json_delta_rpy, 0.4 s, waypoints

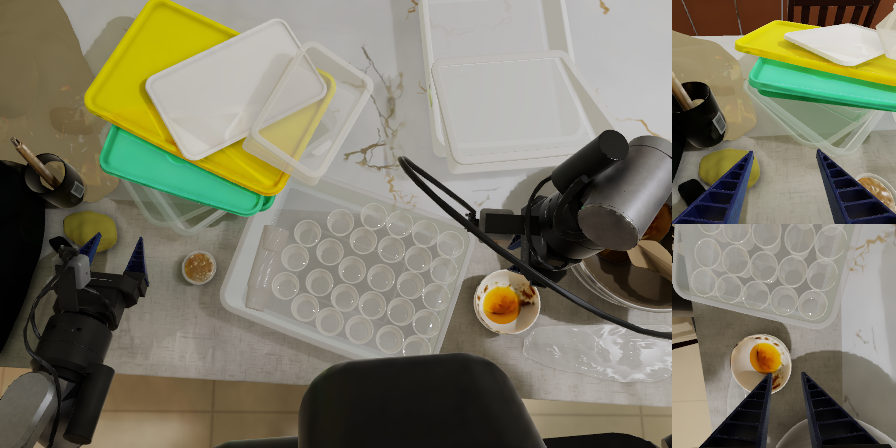R 293 -251 137, -6 28 -96, 98 -18 -11, 32. L 374 341 99, 90 -18 -39, -19 -98 3, 65. Camera 140 23 1068, 23 -2 -97, -8 -100 0

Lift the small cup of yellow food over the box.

{"right": {"position": {"x": -0.2, "y": -0.2, "z": -0.1}, "rotation": {"roll": 0.0, "pitch": -0.1, "yaw": 0.0}}, "left": {"position": {"x": -61.2, "y": -68.4, "z": -29.5}, "rotation": {"roll": 0.3, "pitch": -4.7, "yaw": -25.2}}}
